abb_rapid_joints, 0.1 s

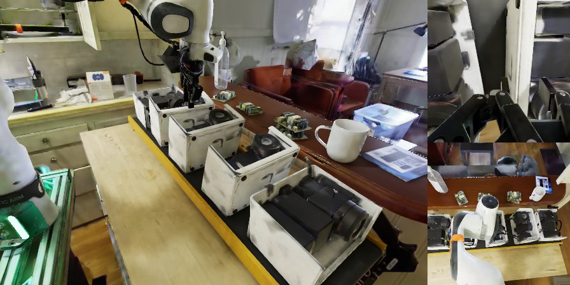R joints 7 -1 6 -123 15 122 -5, 510 164 220, -5 22 -97, -15 96 23, 40. Camera 313 -607 496, 32 81 -49, 94 -35 3
MoveAbsJ [7.0,-1.4,5.6,-123.2,14.9,121.8,-4.5], vmax, fine, tool0;
g_MoveTo 40.2;

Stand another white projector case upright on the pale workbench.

MoveAbsJ [7.2,-0.7,5.5,-123.4,15.0,122.5,-4.6], vmax, fine, tool0;
g_MoveTo 40.1;
